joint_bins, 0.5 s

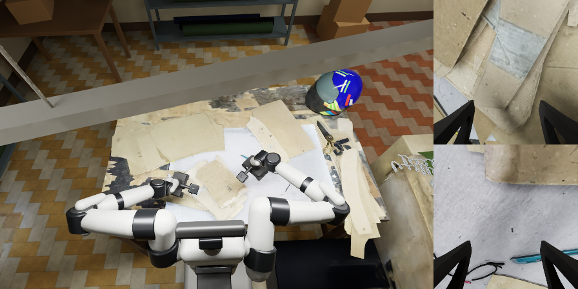R joints -32 74 -40 -132 -26 1 -82, 376 -207 92, -2 -2 -100, 76 65 -3, 70. L joints -61 75 -88 -133 -12 25 -33, 334 141 79, 28 -25 -93, -88 33 -35, 65. Camera -160 -24 1204, 54 0 -84, -4 -100 -2

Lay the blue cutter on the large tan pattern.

122 113 117 140 126 176 128 181 125 125 119 140 116 102 149 166
